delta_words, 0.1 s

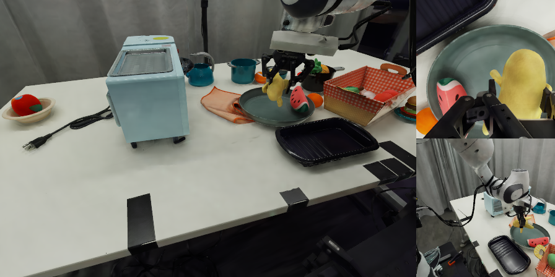R 202 263 573, -7 99 14, -96 -10 24, 49. Camera 377, -2 61 79, 100 3 0

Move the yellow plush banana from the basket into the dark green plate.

R left 6 down 11 away 11 tipaway 1 cw 1 tipright 1 close 40
